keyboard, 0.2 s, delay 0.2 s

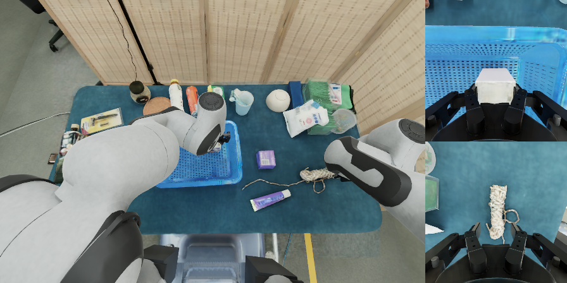R 446 731 177, 1 100 -1, 13 -1 -99, 57. L -7 786 293, 0 100 -1, 100 0 7, 53. Camera 858, -1 93 36, 100 1 0

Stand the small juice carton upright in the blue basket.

L> z20
